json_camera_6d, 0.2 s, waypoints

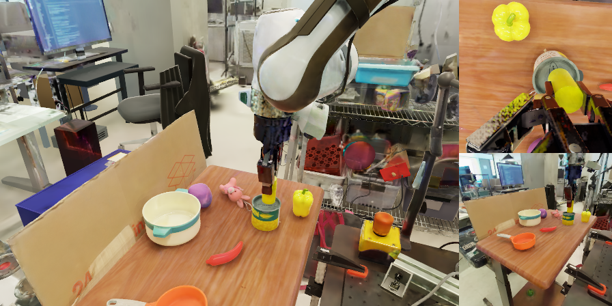R 85 69 695, 0 89 46, -30 44 -85, 30. Camera 486, 0 -89 -46
{"arm": {"position": [0.085, 0.069, 0.695], "rotation": [0.955, 0.133, -0.267, -0.298, 0.438, -0.848], "gripper": 0.030}}

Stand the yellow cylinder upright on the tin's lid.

{"arm": {"position": [0.078, 0.079, 0.708], "rotation": [0.952, 0.136, -0.273, -0.305, 0.438, -0.846], "gripper": 0.056}}
